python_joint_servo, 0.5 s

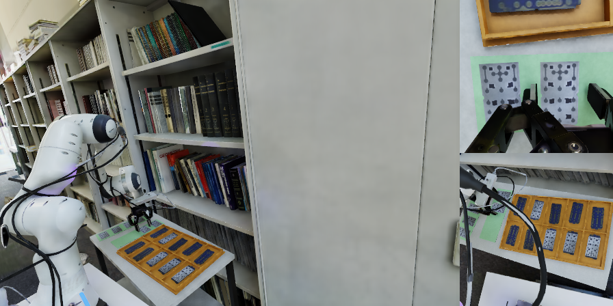R joints 17 34 12 -120 -23 144 -28, 472 244 -13, -6 -20 -98, -97 23 1, 60. Camera -245 -837 643, 81 53 -25, 52 -84 -12
arm.servo_j([0.298, 0.588, 0.212, -2.088, -0.410, 2.505, -0.497])
arm.gripper.move(0.060)

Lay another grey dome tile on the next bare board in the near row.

arm.servo_j([0.298, 0.588, 0.212, -2.083, -0.409, 2.502, -0.499])
arm.gripper.move(0.059)
